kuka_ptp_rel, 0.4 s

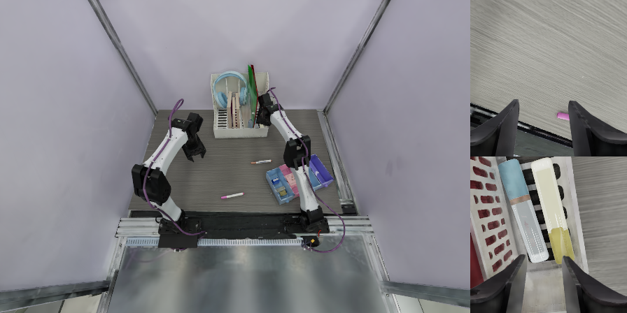R joints 19 146 140 -48 12 28, 579 -130 89, 59 0 -80, -18 -98 -13, 32. L joints -17 96 89 -74 -10 -46, 299 221 170, 18 12 -98, 49 -87 -1, 42. Camera -167 10 966, 50 2 -86, 0 -100 -3

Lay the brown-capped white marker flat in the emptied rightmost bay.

R: PTP_REL {A1 1.35, A2 -9.09, A3 -4.71, A4 -2.78, A5 1.87, A6 1.03}
R: GRIP(31.1)
L: GRIP(40.9)
